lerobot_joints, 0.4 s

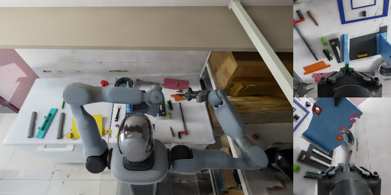R joints 112 -1 -132 108 29 14 -52, 485 -257 264, 51 67 -55, 67 9 73, 15. L joints 98 79 -107 -108 -15 -9 71, 389 -97 297, 49 -8 -87, 24 97 4, 8. Camera -174 -43 1177, 56 1 -83, 1 -100 -1
{"right_j1.pos": 112.1, "right_j2.pos": -1.3, "right_j3.pos": -132.2, "right_j4.pos": 107.7, "right_j5.pos": 29.1, "right_j6.pos": 13.6, "right_j7.pos": -51.6, "right_grip.pos": 15, "left_j1.pos": 98.1, "left_j2.pos": 79.3, "left_j3.pos": -106.9, "left_j4.pos": -107.9, "left_j5.pos": -14.5, "left_j6.pos": -9.2, "left_j7.pos": 71.1, "left_grip.pos": 8}

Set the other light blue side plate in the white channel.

{"right_j1.pos": 112.1, "right_j2.pos": -1.3, "right_j3.pos": -132.2, "right_j4.pos": 107.7, "right_j5.pos": 29.2, "right_j6.pos": 13.6, "right_j7.pos": -51.6, "right_grip.pos": 16, "left_j1.pos": 99.3, "left_j2.pos": 85.5, "left_j3.pos": -104.5, "left_j4.pos": -98.9, "left_j5.pos": -27.9, "left_j6.pos": -5.1, "left_j7.pos": 73.9, "left_grip.pos": 0}
